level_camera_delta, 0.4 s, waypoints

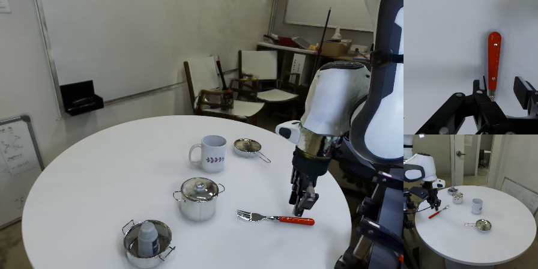R 249 434 481, -3 100 0, -12 0 -99, 40. Camera 488, 2 46 89, 100 -5 0

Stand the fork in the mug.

R499523503501497502501
